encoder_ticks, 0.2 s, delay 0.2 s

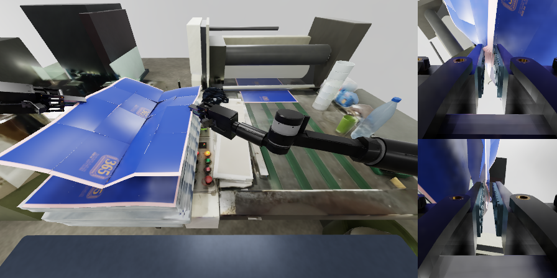R joints -4 54 -106 7 24 -15, 607 66 331, 69 72 -10, 0 14 99, 9. L joints -13 -5 -80 38 -70 -1, 607 502 366, 65 -62 -43, 1 58 -81, 9. Torso joints 297. Base. Camera 110 1 647, 71 0 -70, 0 -100 -1
1999,2662,842,2128,2324,1875,9,1895,1988,1141,2478,1256,2039,9,297,0,0,2048

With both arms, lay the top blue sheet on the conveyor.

1999,2662,841,2128,2323,1875,0,1895,1988,1141,2478,1256,2039,0,297,-2,-19,2049
